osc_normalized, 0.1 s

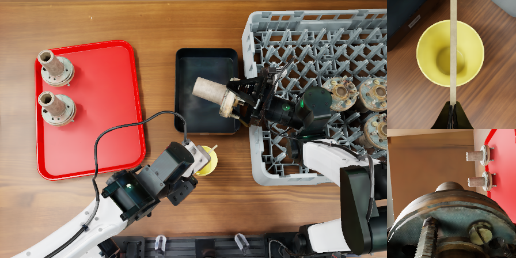R 340 -64 214, 36 93 -2, -5 -1 -100, 93. L 178 43 124, 31 -39 -87, -77 -64 1, 4. Camera 42 30 909, 30 -1 -95, -3 -100 0

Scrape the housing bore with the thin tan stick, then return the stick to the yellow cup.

[0.000, 0.000, 0.000, 0.000, 0.000, 0.000, -0.11, -0.002, -0.003, -0.002, 0.000, 0.000, 0.000, 1.00]
